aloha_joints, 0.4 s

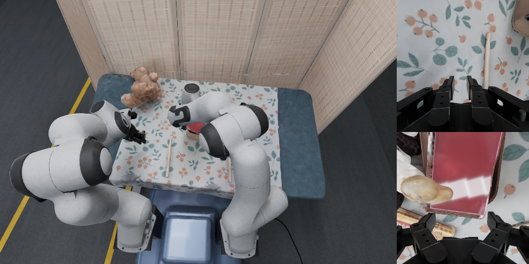R joints 30 27 -2 -120 10 152 80, 525 41 70, 3 10 -99, -97 26 -1, 78. L joints -13 -12 25 -160 -25 143 -13, 360 266 137, 1 -34 -94, 0 -94 34, 20. Camera -153 -41 1196, 48 1 -88, 4 -100 1
[-0.231, -0.202, 0.434, -2.789, -0.442, 2.491, -0.225, 0.24, 0.532, 0.475, -0.036, -2.101, 0.183, 2.645, 1.390, 0.91]

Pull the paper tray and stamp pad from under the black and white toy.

[-0.231, -0.202, 0.434, -2.789, -0.442, 2.491, -0.225, 0.24, 0.532, 0.484, -0.037, -2.092, 0.182, 2.644, 1.393, 0.91]
